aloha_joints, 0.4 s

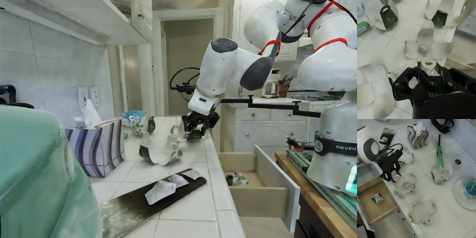R joints -99 46 98 -152 -92 109 -54, 435 -96 250, 22 -49 -85, -91 -42 1, 52. Camera 428 550 450, 11 -97 -21, -99 -11 -2
[-1.734, 0.796, 1.703, -2.655, -1.606, 1.895, -0.950, 0.59]

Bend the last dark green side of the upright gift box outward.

[-1.655, 0.719, 1.679, -2.665, -1.665, 1.865, -0.826, 0.77]
